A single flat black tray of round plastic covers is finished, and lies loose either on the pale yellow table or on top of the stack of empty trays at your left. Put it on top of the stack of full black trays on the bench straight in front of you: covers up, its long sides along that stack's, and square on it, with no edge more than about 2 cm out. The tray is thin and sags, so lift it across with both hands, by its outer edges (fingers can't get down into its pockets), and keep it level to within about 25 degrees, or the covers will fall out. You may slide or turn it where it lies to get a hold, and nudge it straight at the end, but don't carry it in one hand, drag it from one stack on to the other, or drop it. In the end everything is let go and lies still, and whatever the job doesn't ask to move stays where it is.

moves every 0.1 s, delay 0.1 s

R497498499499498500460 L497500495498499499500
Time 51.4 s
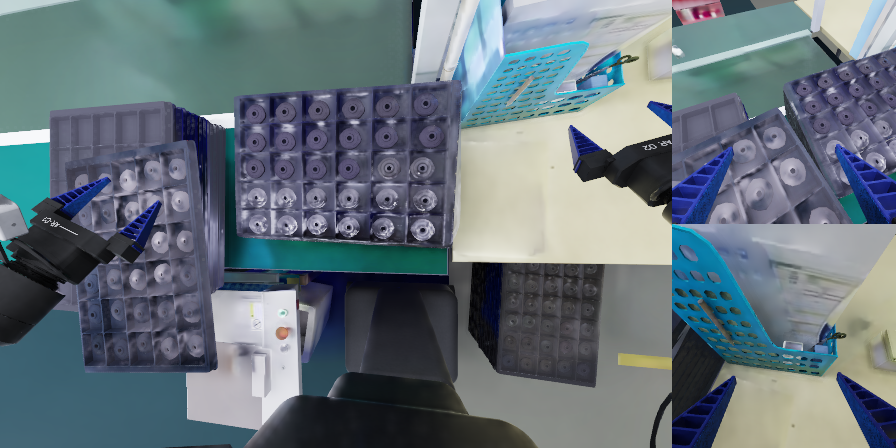C602 R578625289478557579596500527104e607599174 L397596262531557576593500462103e383562145

R494496498499497500460 L495500489496497498500
R493494498499496499460 L493499487495496497500
R494496498500497499460 L496499491497498498500
R495496499500497499460 L494499491497497498500
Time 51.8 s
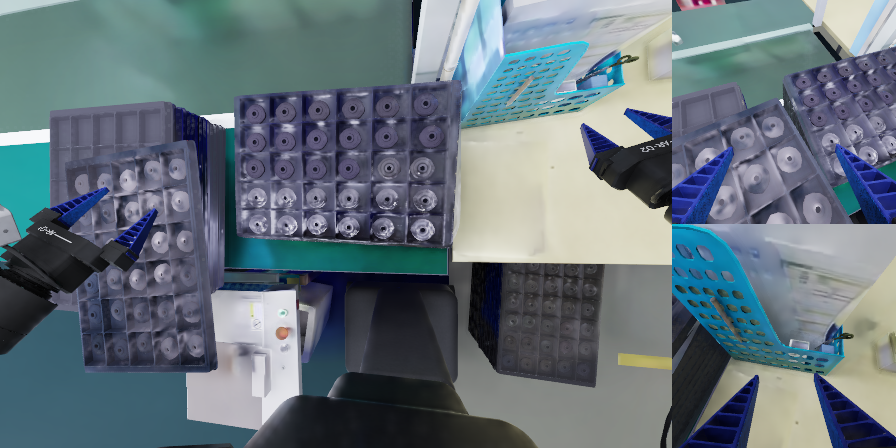C602 R576624288475558577595500531049e608598175 L396596258530560574594495466103e384561143

R494496499499497500460 L494500488496497497500
R494495499499497500475 L493499487495496497500
R494496499500497499493 L493499487495496497500
R494496499500497499500 L493499487496497498500
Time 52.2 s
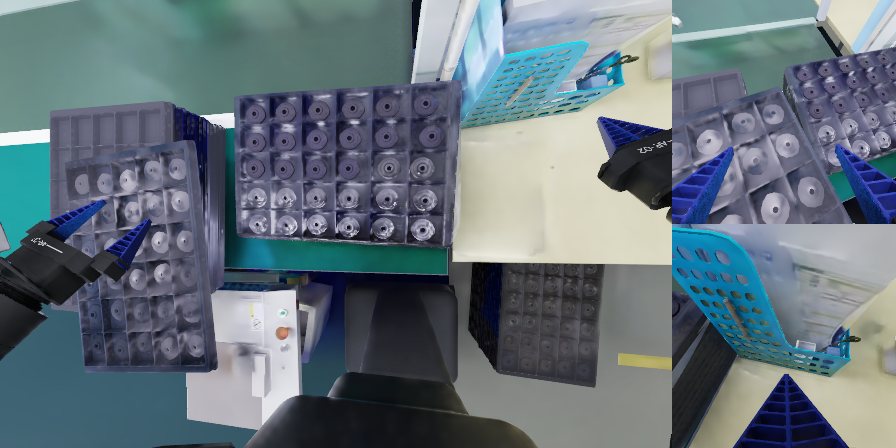C602 R573623287472559576594500535000e610596176 L394596253529563572595489470103e385560141

R492496498499496500500 L493500487496496498500
R491495498499496500500 L493499487495496497500
R492495498499496499500 L494499487495496497500
R490495498499495499500 L492500487495496498500
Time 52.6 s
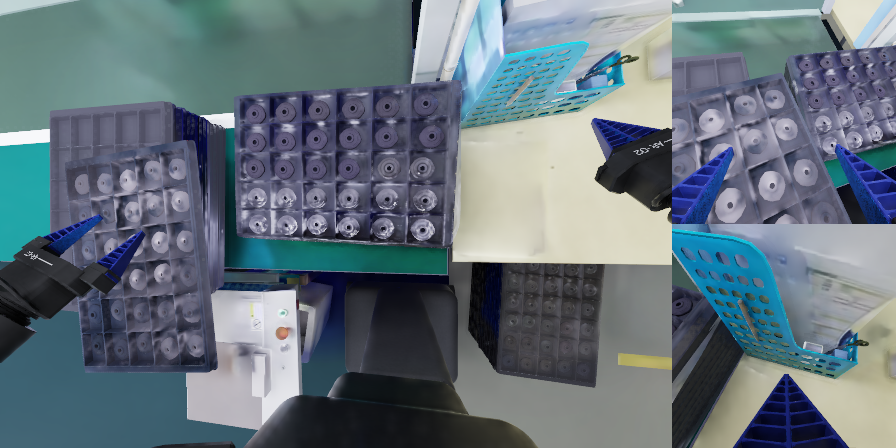C602 R570621286468560573592500540000e611595177 L391595248528567569596484476103e386559139

R491496499500496500500 L493500487495496498500
R494497499500497500500 L495499491497497498500
R492497499500497500500 L495500490497497498500
R491496499500496499500 L494500488496496498500
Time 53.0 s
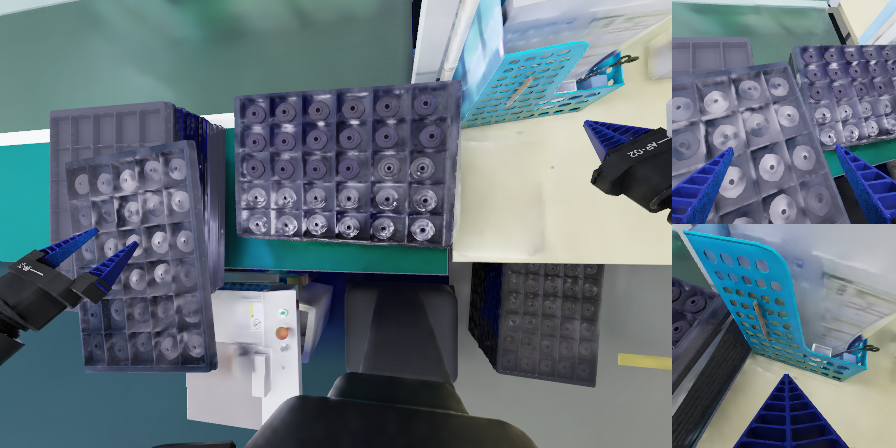C602 R567620285465561571590500544000e611594179 L389595243527570566596480482103e387557137

R489496498499495499500 L493500487496495498500
R490496498499495500500 L493500487496495498500
R490496498500496500500 L493500487495496497500
R494498499 L495499491497497498500
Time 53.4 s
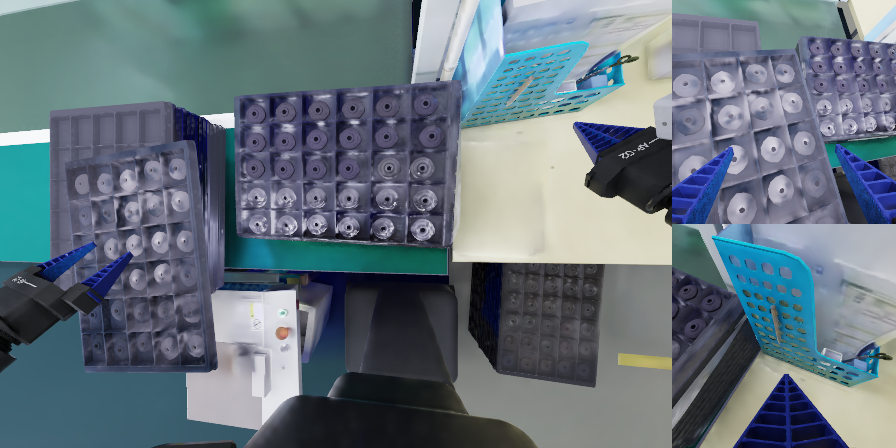C602 R563619284460562568587501550000e612593181 L386596238525573563596476490103e388556135

R492497499500497500500 L495500491497497499500
R490496499499495500500 L495500488496496498500
R490496499499495500500 L493500487495495498500
R490497499500496500500 L493500487495495498500
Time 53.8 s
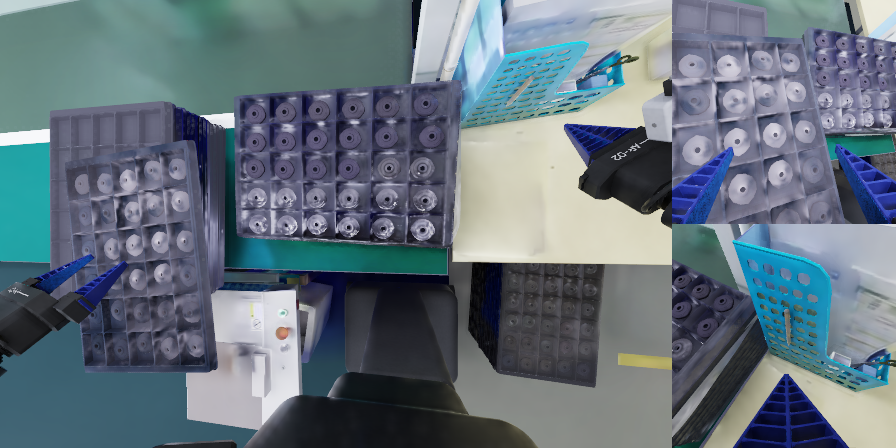C602 R559617284457562565584501555000e612592183 L384596233524576561596473496103e389554134

R489497498500496500500 L493500487496495498500
R492498499500497500500 L495500491497497498500
R492497499500496500500 L496500490497497498500
R490497498500496500500 L494500488496496499500
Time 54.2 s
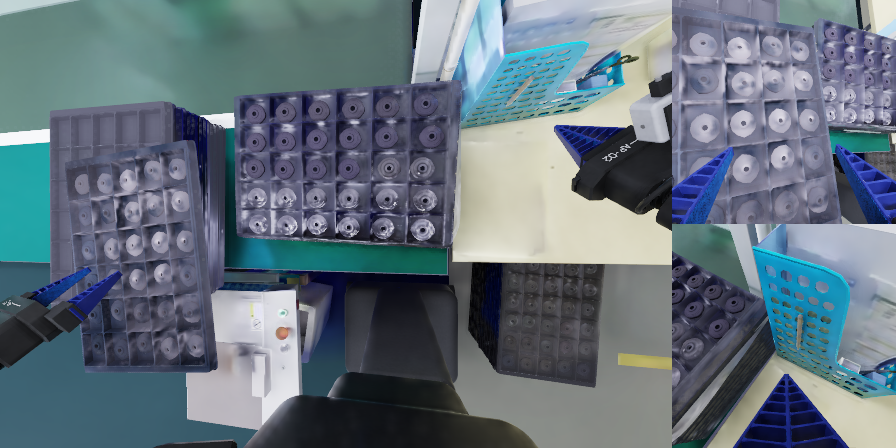C602 R555617283453562563581502559000e612591185 L382596229523579557595470503103e390552132

R490497499500496500500 L493501487496495499500
R488497499500495500500 L493501487496495498500
R489497499500495500500 L493500486495495498500
R493498499 L496500491497497499500
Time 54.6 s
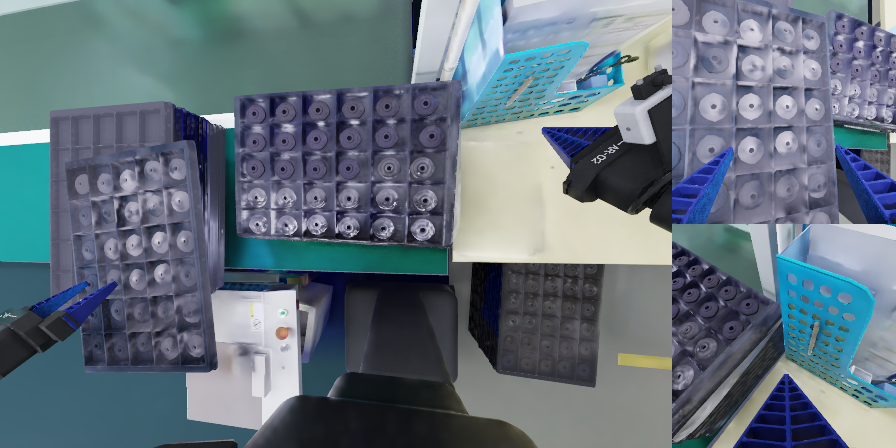C602 R550615282448562559576502565000e612591187 L379596222521582553594468513103e391550131

R493499500500498500500 L496500492497497499500
R490498499500496500500 L495501488496495498500
R488497499500495501500 L493501487496495498500
R488497499500496501500 L493501487496495498500
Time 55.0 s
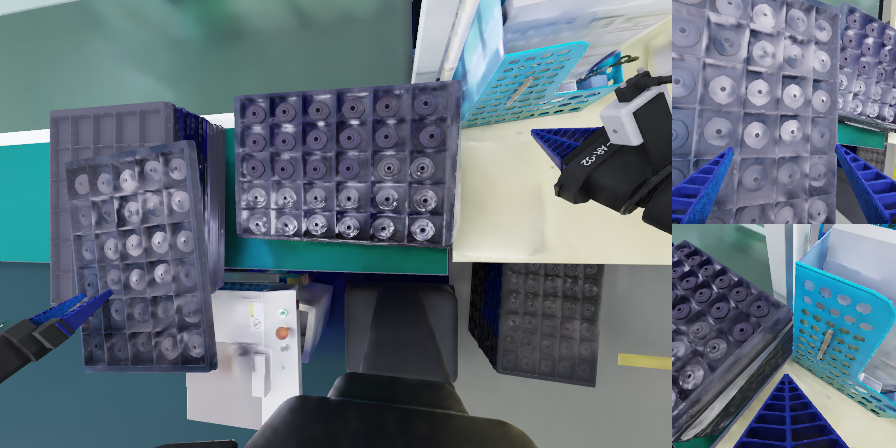C602 R547615281446562557573502568000e612591189 L378597219520584551593467519103e392549130

R488498499500496500500 L493500487496494499500
R491498499500497500500 L496500491497496499500
R491498499500497501500 L496501491497497499500
R489498499500496501500 L494501488496496499500
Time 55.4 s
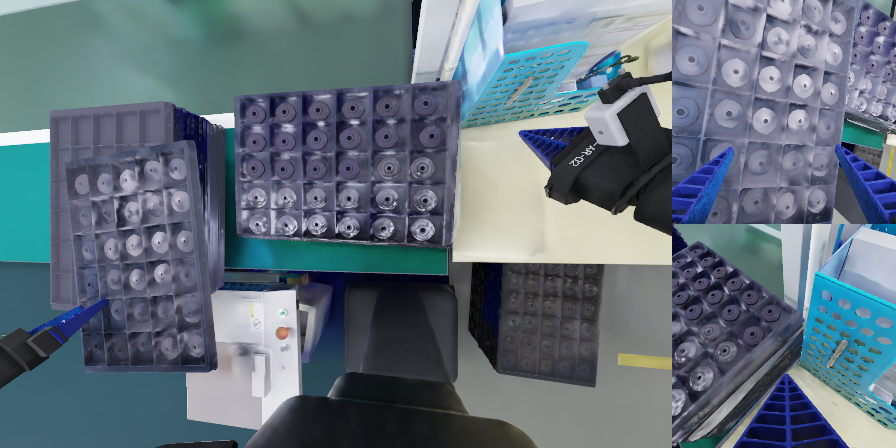C602 R542614281442561554569503572000e611591192 L375597214518586547590466527103e394547129

R488498499500495501500 L493501487496495499500
R488498499500495501500 L493501486496494499500
R488498499500496501500 L493501486496494499500
R491498500 L495501491497496499500
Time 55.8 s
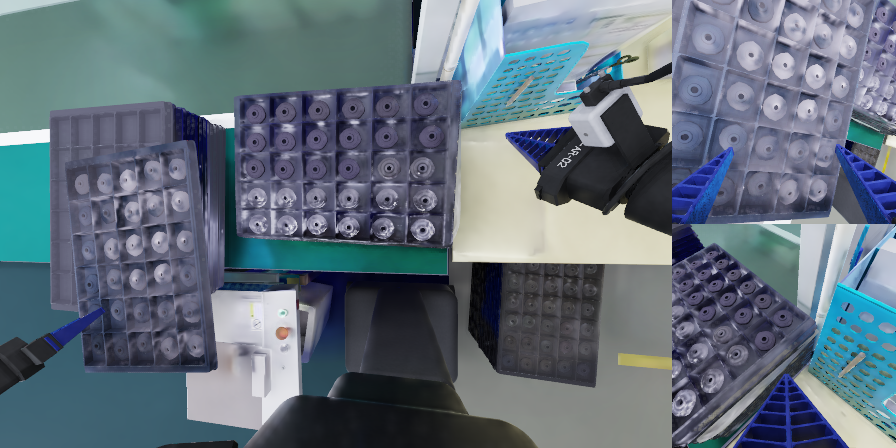C602 R537613280438560550564504576000e610591194 L373598208516589543587467536103e395545128

R491499500500497500500 L495502491497496499500
R489498499501496501500 L494502488496496499500
R488498499501496501500 L493502486496495500500
R487498499501496501500 L493502486496494500500
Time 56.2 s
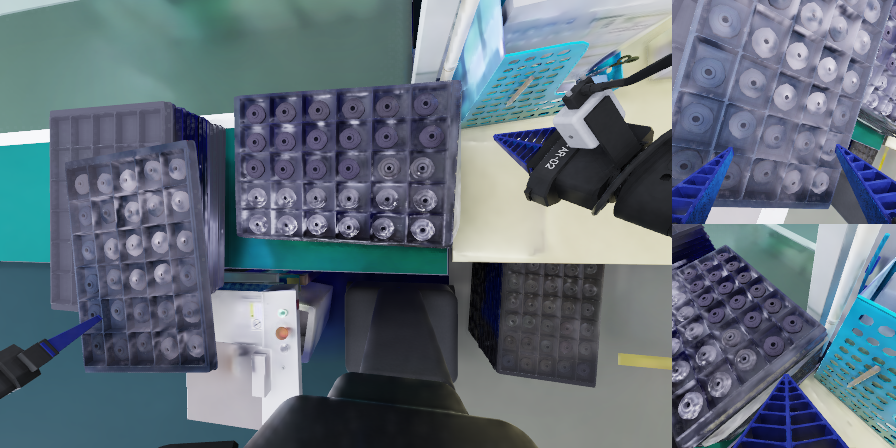C602 R534613279435560547561504579000e609591196 L371598205515590540585467541103e395544127

R487497500501496501500 L493502486496494499500
R491498500500497501500 L495501490497496499500
R491498500500497501500 L495502490497496500500
R489499499500496501500 L494503488496495500500
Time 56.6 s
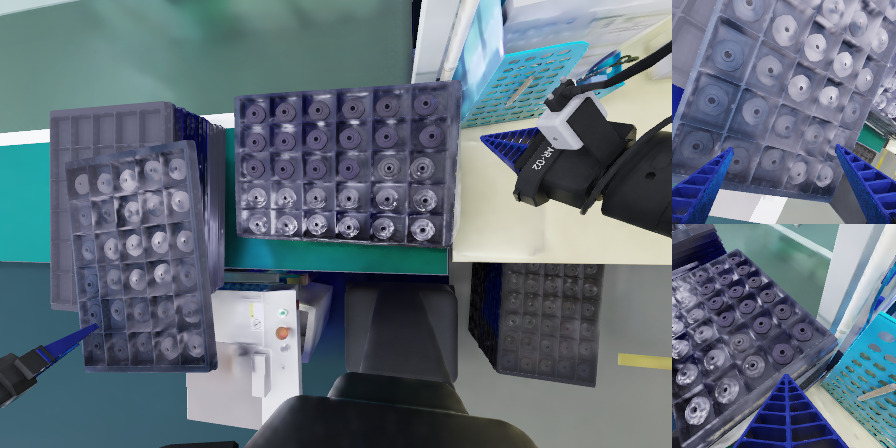C602 R529612279432558544557504582000e608592199 L369599200513592536581469550103e397542126

R488499499501496501500 L493503486496495499500
R489498500501497501500 L493503486496495499500
R488498500501496501500 L493504486496494500500
R490498500501497501500 L495503488497495500500
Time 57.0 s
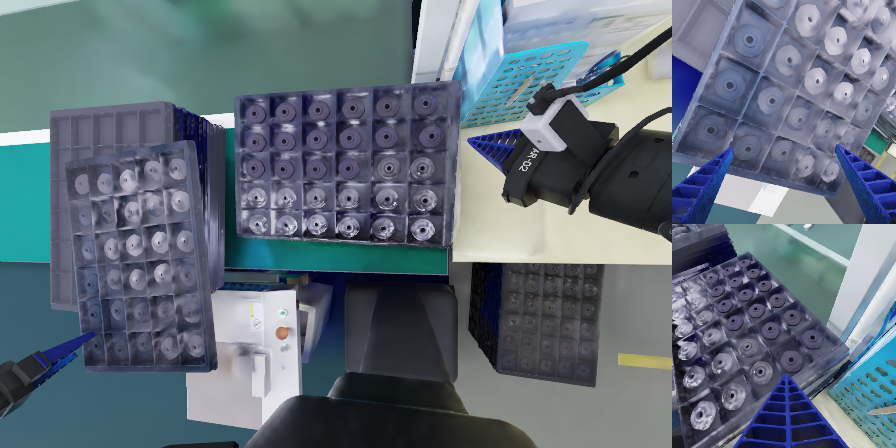C602 R524611278429557541552504586000e606593201 L366600194511594532577471557103e398541126

R492499500500498501500 L495504489497496500500
R491498500501497501500 L494505487497495499500
R490498500501497502500 L494505486497495499500
R490498500501497502500 L493504486496495500500
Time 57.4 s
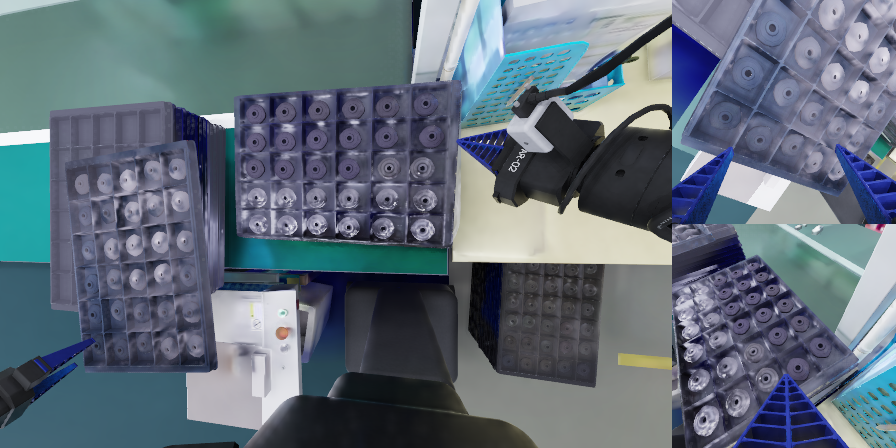C602 R521611278426556538548504587000e605594203 L364602190510595529573473563103e399540125

R491498500501497501500 L494504486496494500500
R491498500 L495505487496495500500
R492498500501498501500 L495505488497496500500
R493498500 L495505489498496500500
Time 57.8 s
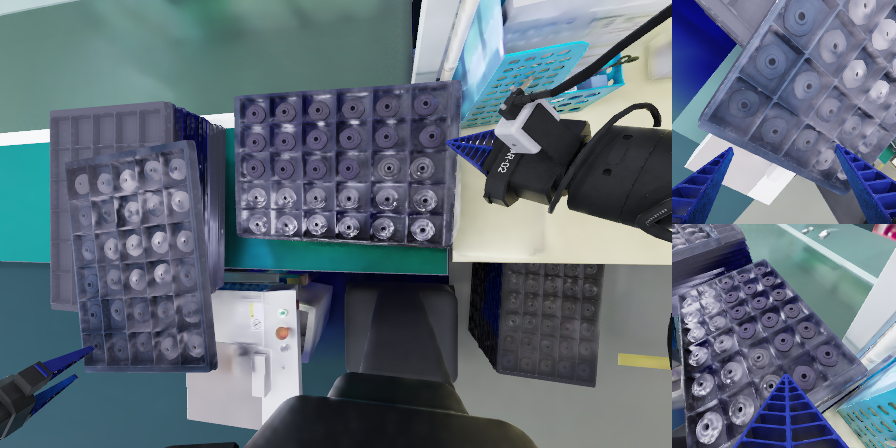C602 R517611277424554536545504589000e603594204 L362603185508596525569476569103e400539125

R494499501500498501500 L495505490498496500500
R494499501 L496505491498497500500e502494500
R495499501501499501500 L496505492498497500500e502494500
R495499500 L497504492498497499500
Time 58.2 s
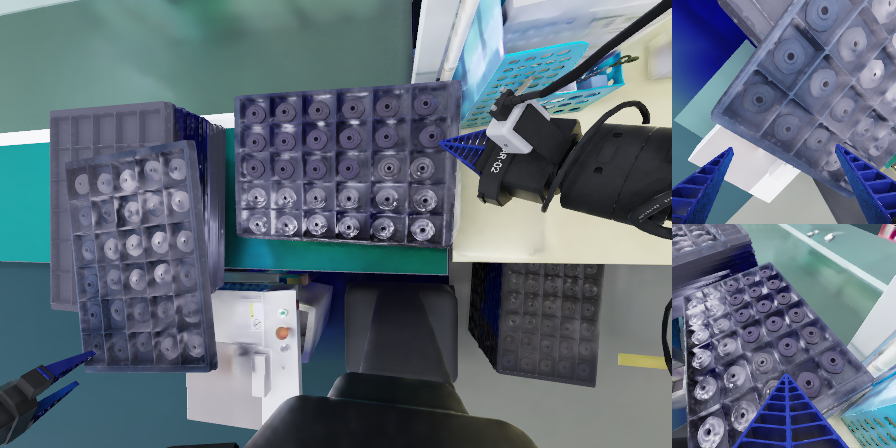C602 R515610278423554535543504590000e602595205 L360605181507597523566478572103e401538124

R496499500500499501500 L497503493
R496499500 L497503494499498500500
R496499501501499500500 L498503495
R496500500501498500500 L498503495499499500500
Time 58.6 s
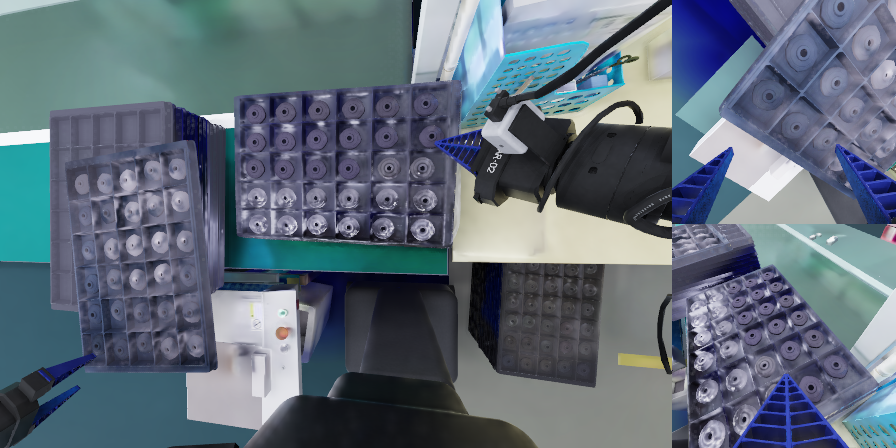C602 R514610277422553534542504591000e602595206 L359606179506597522563479574103e401538124

R496499500 L498504496
R497499501 L498504496
R497499500500499501500 L499504496499499500500
R496499500 L499504497
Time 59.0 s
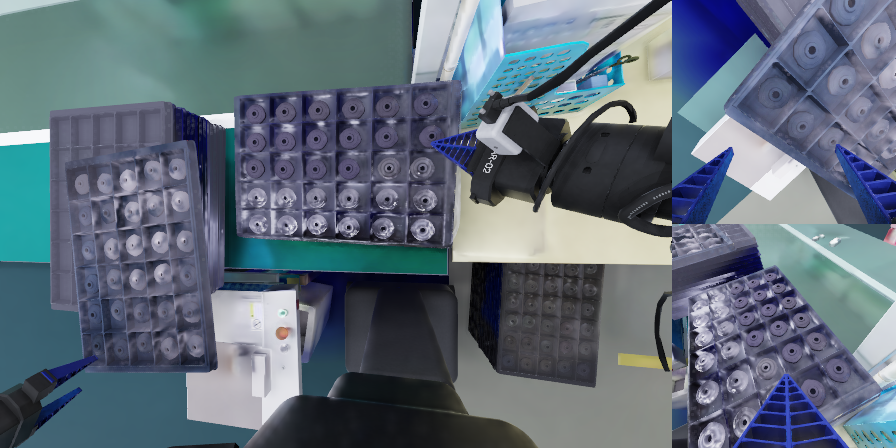C602 R512610277421552533540503591000e601595206 L359607178506598521563480575103e401538124

R496499501 L499504497
R496499501501499501500 L498504496
R497499501 L498504496500499500500
R497500500 L498504497
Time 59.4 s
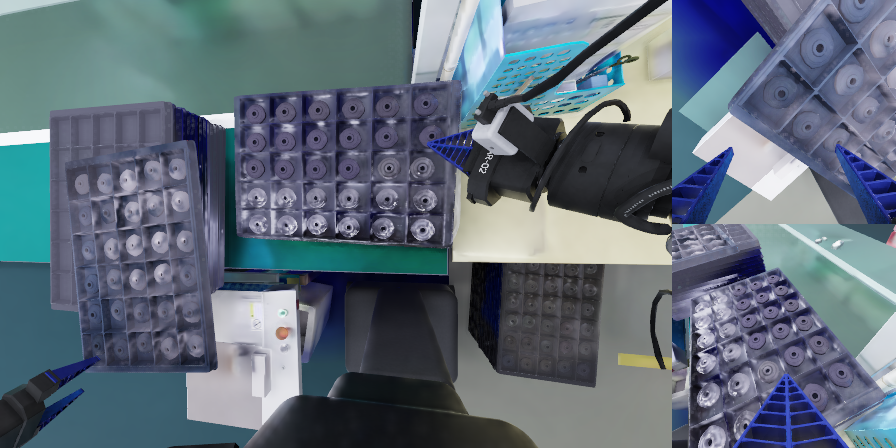C602 R511610277420551532539503592000e600596207 L358609176506598521562480576103e401538124

R496500500 L498504497499499500500
R497499500500499500500 L499503497
R498498500
hold
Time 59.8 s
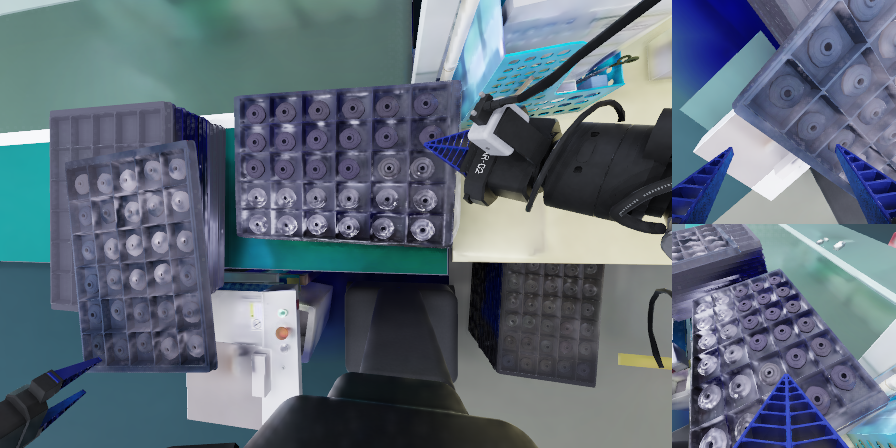C602 R510610277420551531538503592000e600596207 L358610175506598520562481576103e401539124

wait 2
R494500502 L500504501
R488501503501499501500 L500508502
R485500503 L501509503
R486500503 L502509503
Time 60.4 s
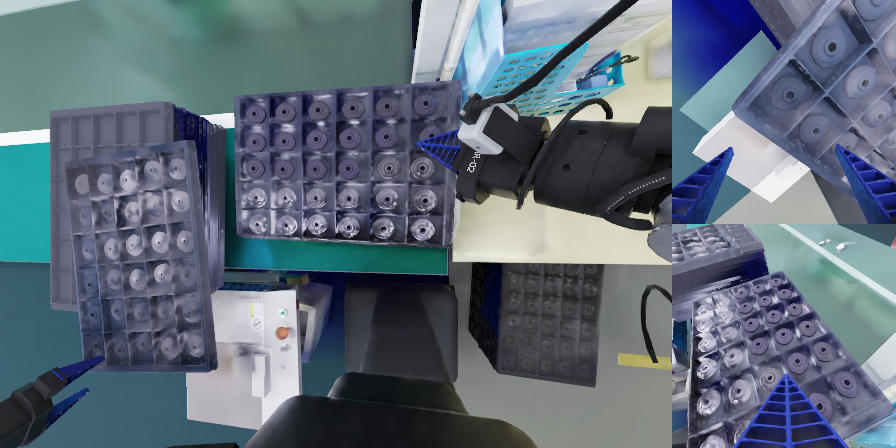C602 R506610278420551531537503593000e598597209 L357612176506598520561481577103e401539123

R491499502 L501506502
R491499502 L501506501
R488499504501500501500 L500508502
R485499504 L500509502
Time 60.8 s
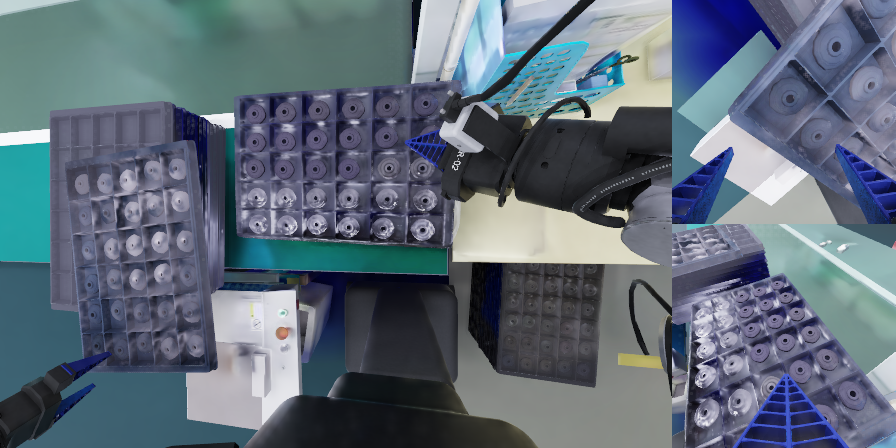C602 R503610278419550531537503593000e595597211 L358615176506598520561481577103e401540123

R485500503501499501500 L500509502
R490499502 L501505502
R491500502 L501502503
R488500504501500501500 L500501505
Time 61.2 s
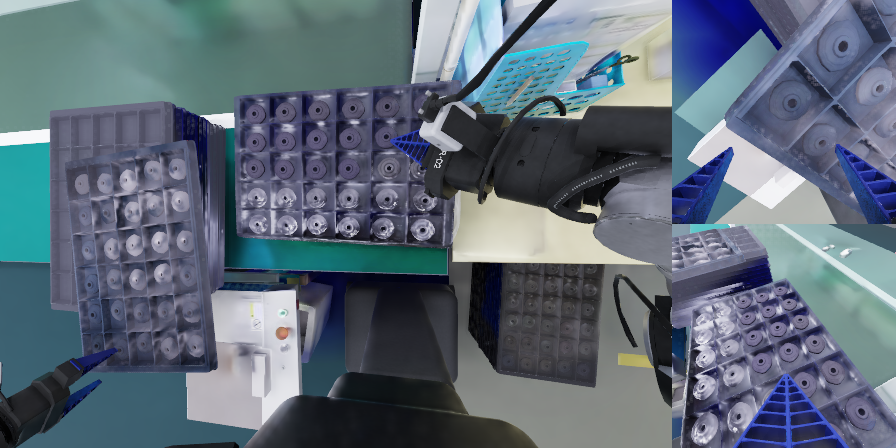C602 R497610279419549531536502593000e592598214 L358618176506598520561481577103e400541124

R485499503 L500502505
R486500503500499501500 L500502505
R491499502 L500501504
R491499503 L498500506500502500500
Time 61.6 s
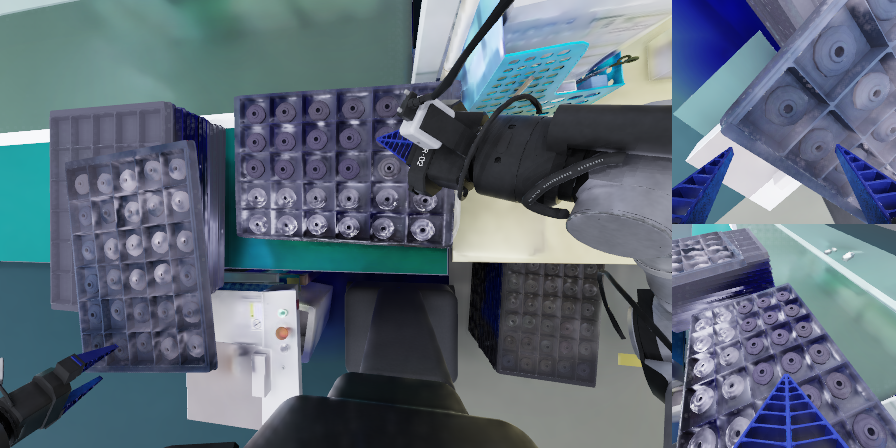C602 R492611280418548530535502594000e588599216 L358618178506598520561481577103e399541125

R487499504501500501500 L496500508
R485499503 L496500508501502500500
R486500503501500501500 L496500508
R491499502 L497500506500501500500
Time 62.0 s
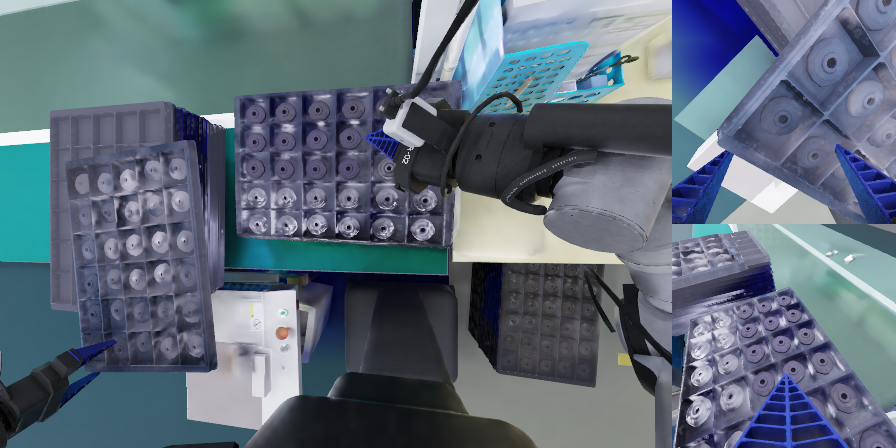C602 R487611281417547530535501594000e585600217 L356618181506598520563481575103e397542127

R492500502 L496500508500503500500
R490500503500500501500 L493500510501504500500
R488499503 L491500512501505501500
R488500503501499501500 L491500512501504501500
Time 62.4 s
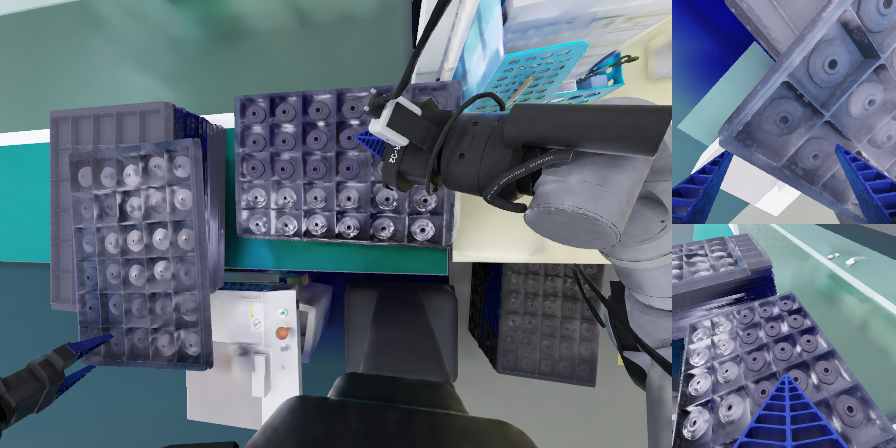C602 R484611282417547530535501594000e583600219 L353618184506598520567481572103e394542129

R488499503 L491500512501504500500
R493500502 L494500507
R493499502 L495500508501503500500
R491500503500500501500 L494500511501504500500
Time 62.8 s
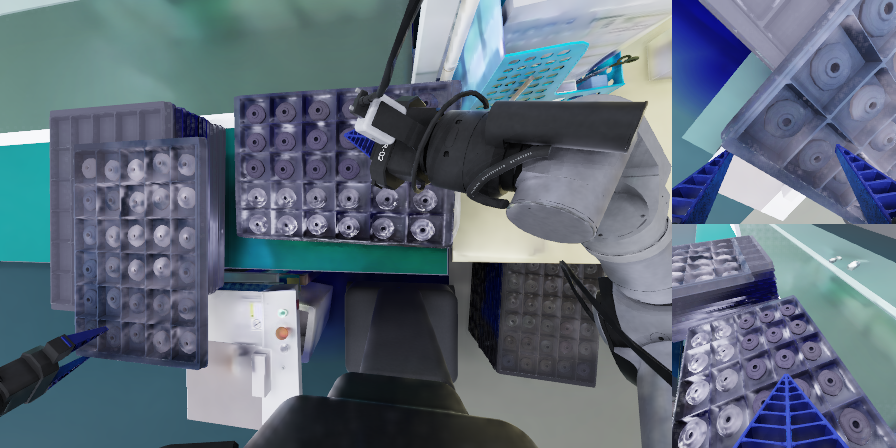C602 R479611283416546530534501594000e580600220 L350618188507598521571481568103e391543133

R489499503 L493499513501504501500
R489499503501500501500 L493499513501504501500
R488499503 L492500513501505500500
R491500502 L493500510501504500500
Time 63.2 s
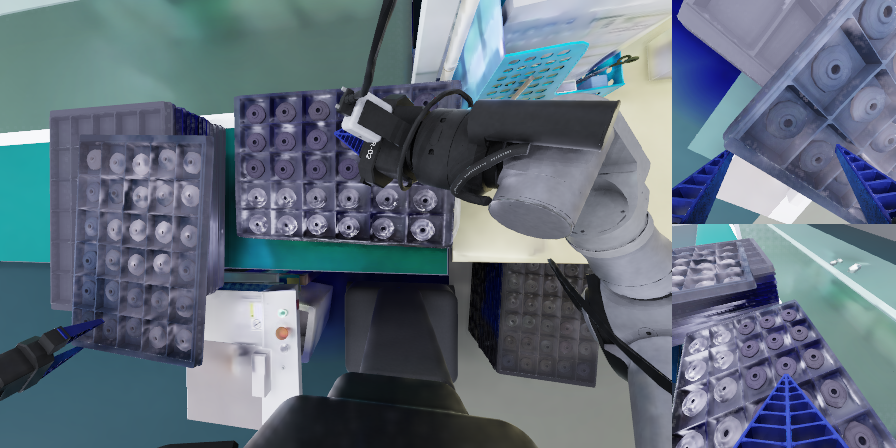C602 R475611284416545530533500594000e577601221 L347618192507598521575481563103e388543137

R492499502501500501500 L494500511501503500500
R490499503 L494500513501504500500
R489500502 L494499514501505500500
R489499502500499501500 L494499513501504500500
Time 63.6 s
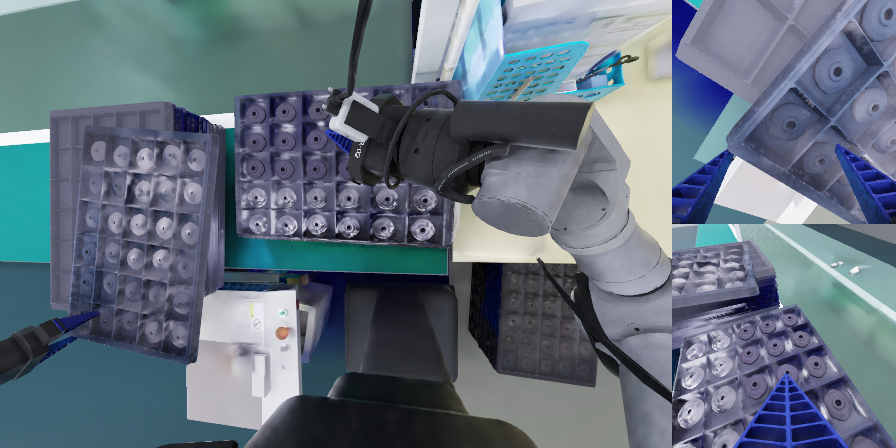C602 R472611284415544530533500594000e574601222 L344618196507597522579481559103e385543142

R489500503 L494500514501504500500
R491499503 L495500511501503500500
R491499502501500501500 L495500511501503500500
R490499503 L495500513501504500500
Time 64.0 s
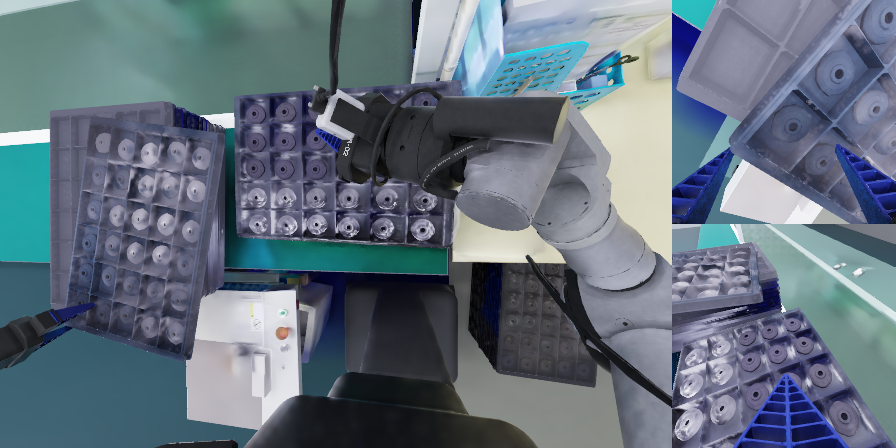C602 R468611285415544529532500595000e571601224 L341618201508597522582481554103e383544147

R489500502 L495499515501505500500
R489500503501499501500 L495499514501505500500
R489500503 L495499514501504500500
R492500502 L496500512501503500500
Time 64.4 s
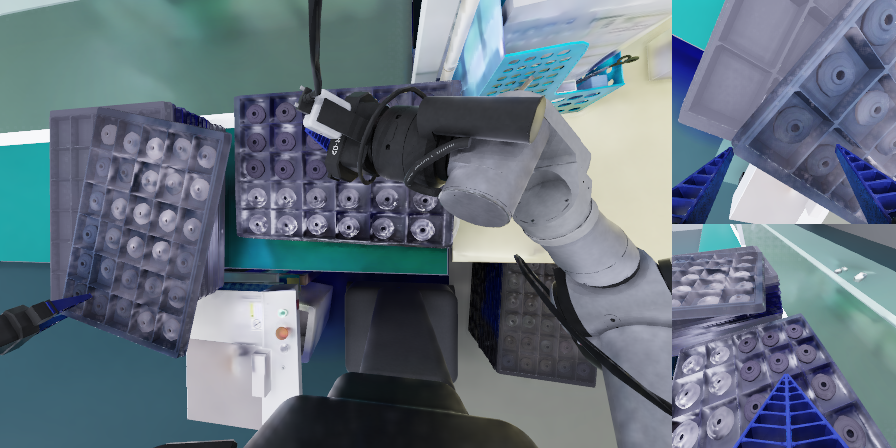C602 R463612286414543529531499595000e568601225 L339618206509597522586481548103e380544152

R491499502 L497500511501503500500
R490499503 L496499512501503500500
R490499502501500501500 L497499512501503500500
R491499502 L497499511501503500500
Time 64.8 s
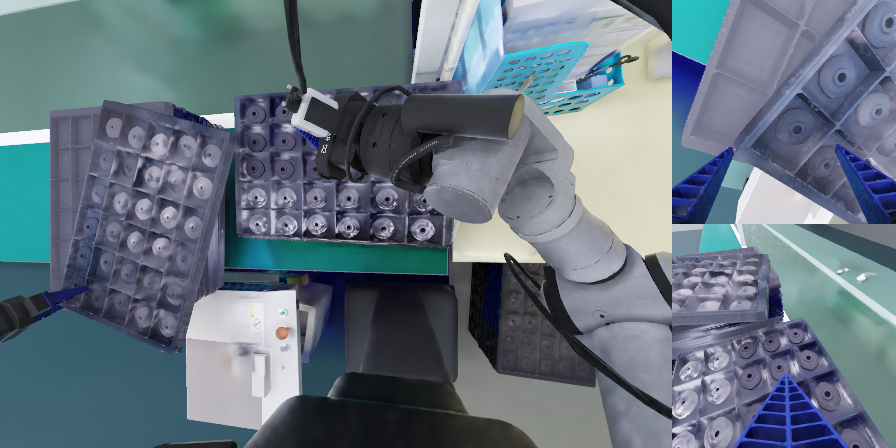C602 R460612287414542529531499595000e565600226 L337618211510597523588481544103e379544157

R492500502e500494505 L497500510501503500500
R493499502e502493506 L498500509501502500500
R495500502501499500500 L498499507501502500500
R496500501 L499499506
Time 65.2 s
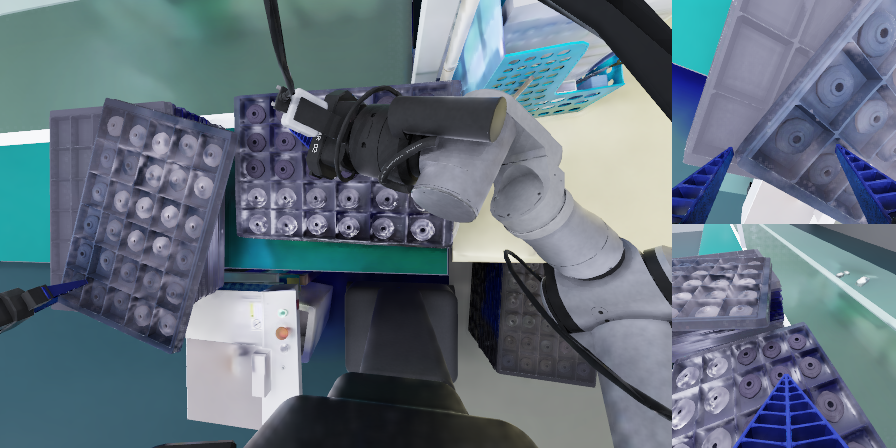C602 R456612287414542528531498595000e564599227 L335618214511597524590480540103e378544162

R495500502 L499499505
R494499501 L500500504500501500500
R495499501 L500500504
R495499502 L500499504501502500500
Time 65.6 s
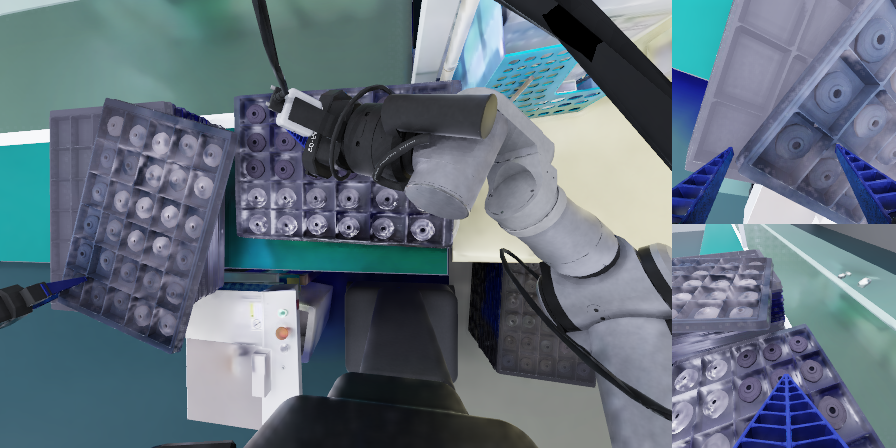C602 R455612287414542528530498595000e563598228 L335618215511597523590481539103e378544163

R495499502e502494504 L499499505
R495499502500500501500e503494505 L499499505
R496500502 L500499504
R496500501 L500500504500501500500
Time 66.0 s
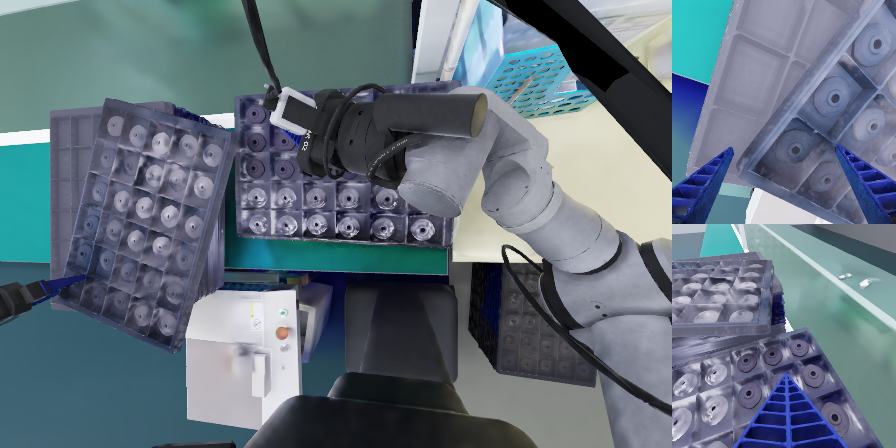C602 R453612288413541528530499595000e563597229 L335618217511597524591481538103e377543165

R494499501 L500500505
R494499502501500501500 L499499505501501500500
R495500502 L499499504
R496500501e502494504 L499499504500501500500
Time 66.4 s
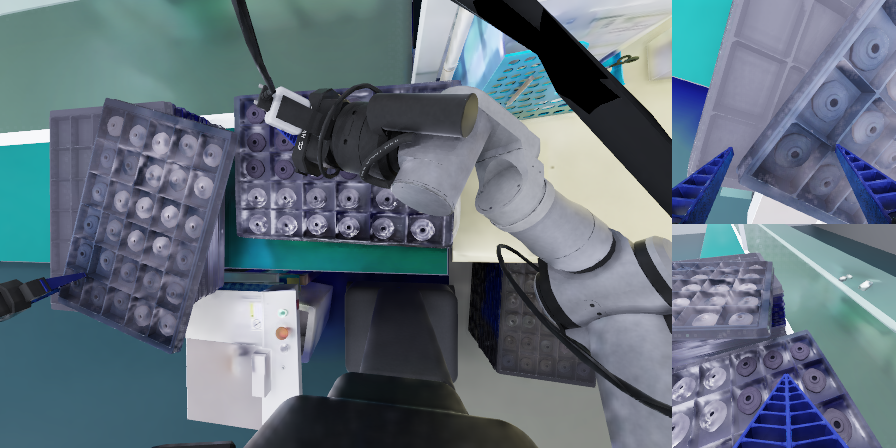C602 R451612288413540528530498595000e561596230 L334618218511596524591481537103e377543166

R497499501e504493505 L500499504
L501499502
hold
hold
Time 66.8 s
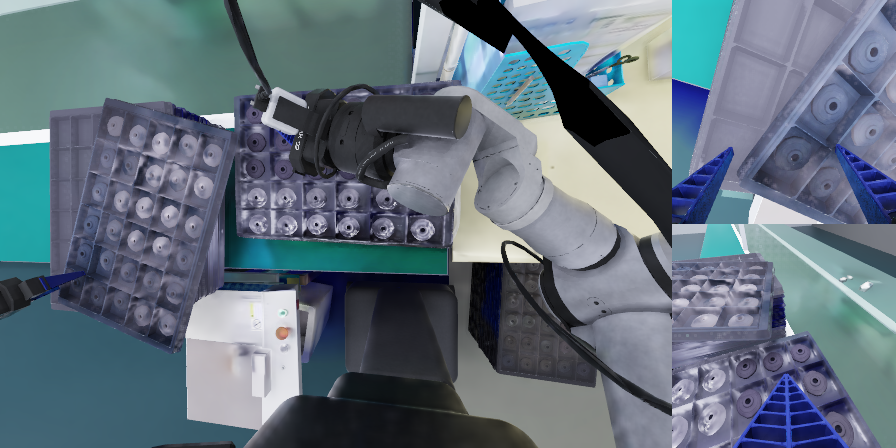C602 R450612288413540528530498595000e562595231 L334618219511597523591481536103e377543167

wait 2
R496501502503498500500 L497500495500498500500
R493502504507497499500 L495500489500496500500
R493503504506497499500 L494500487500495500500
R492502504506497499500 L496500488500496500500
R491502505508497499500 L497500487500496500500
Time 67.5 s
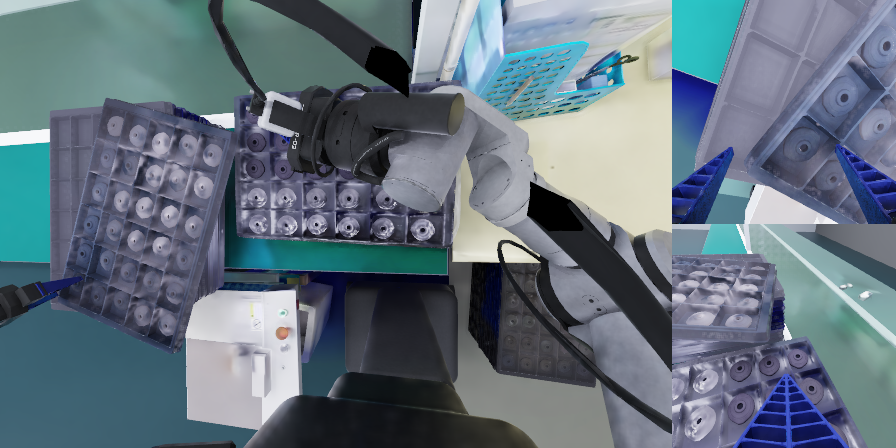C602 R447612290412539528526490596000e560594231 L333618215510596524589480541103e377544165

R490503504508497499500 L497500486500496500500
R492503504507497498500e498493505 L497500488500497500500
R491503504508496498500e497491507 L502499489
R490504506510496498500 L506499488500499500500
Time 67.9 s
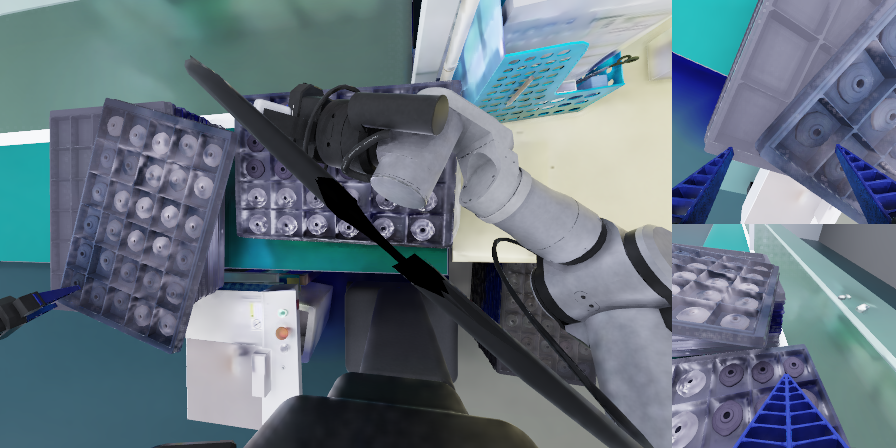C602 R444613292411537528521479595000e558593233 L332618209509596525587480545103e378544160

R489505506510496498500 L508500488
R492502503506498499500 L505500493
R493502503505498499500 L507500496
R491503503507497499500e495492505 L511500496
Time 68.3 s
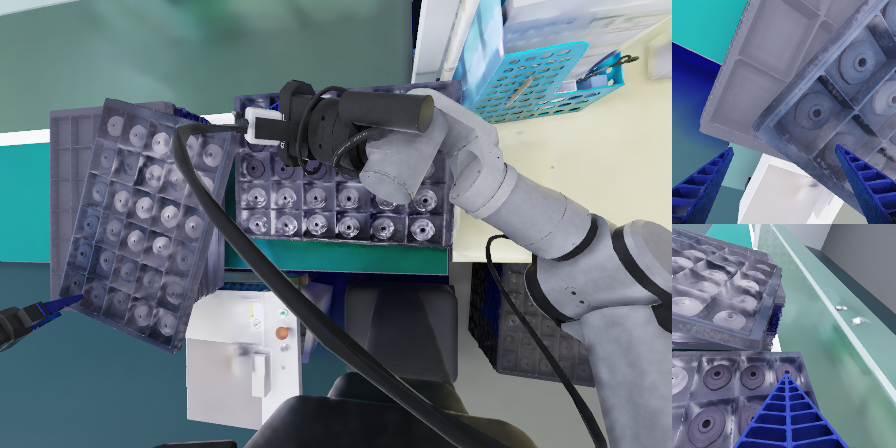C602 R440614294411535528517467593000e555591234 L335618205509596525587480546103e380544154

R490504504507497498500e495491506 L513500495
R492505504508497497500 L512500496
R489504504508497498500 L512500497
R487505503508497498500 L513500499
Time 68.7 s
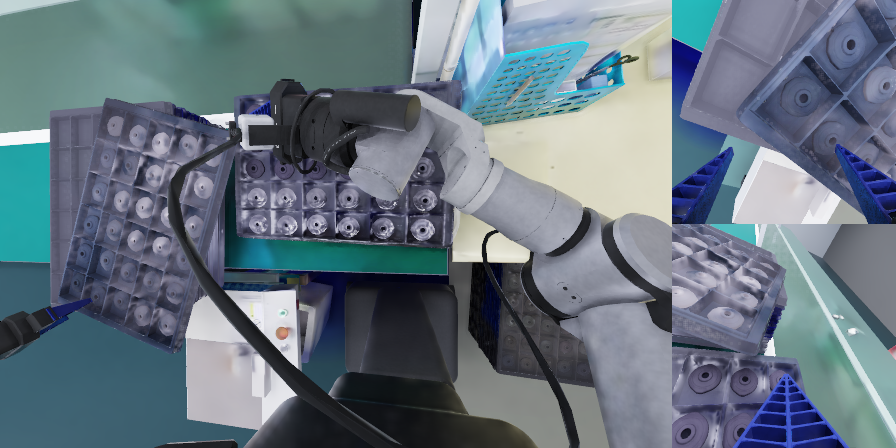C602 R436616295410534528512456589000e553589235 L340618204509596525586480546103e382544149

R487505504509497498500e490488506 L513500500
R490504503506497499500e494485508 L509500499
R491505503506498498500 L507500500
R489506502506498498500 L507500501
